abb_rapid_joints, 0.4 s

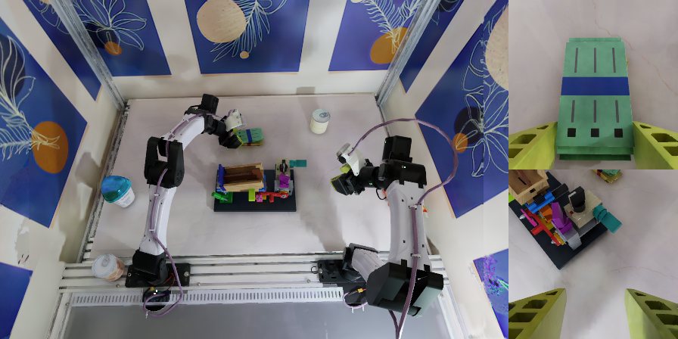R joints -15 60 59 -66 -38 -53, 237 -263 207, 46 52 -72, 73 -69 -3, 45. L joints -16 144 120 -40 39 56, 522 49 38, 15 -69 -70, -98 -19 -2, 56. Camera -169 -15 949, 51 1 -86, -2 -100 -2
T_ROB_R: MoveAbsJ [-14.6,59.9,59.1,-65.8,-37.9,-52.6], vmax, fine, tool0;
T_ROB_R: g_MoveTo 44.8;
T_ROB_L: MoveAbsJ [-15.8,144.0,120.4,-40.3,39.2,55.8], vmax, fine, tool0;
T_ROB_L: g_MoveTo 55.5;

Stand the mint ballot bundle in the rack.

T_ROB_R: MoveAbsJ [3.3,68.8,83.7,-74.7,-33.6,-40.3], vmax, fine, tool0;
T_ROB_R: g_MoveTo 45.0;
T_ROB_L: MoveAbsJ [-18.1,120.3,97.7,-26.2,39.7,66.5], vmax, fine, tool0;
T_ROB_L: g_MoveTo 15.7;
